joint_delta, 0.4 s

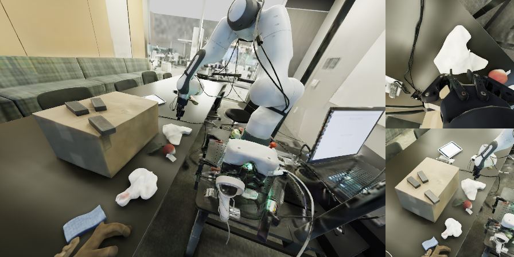R joints -45 32 15 -129 6 165 -73, 493 -248 144, 14 9 -99, -57 82 -1, 50. Camera 196 563 595, 17 -83 -53, -95 -29 15

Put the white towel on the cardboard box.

R493500511508498483485501
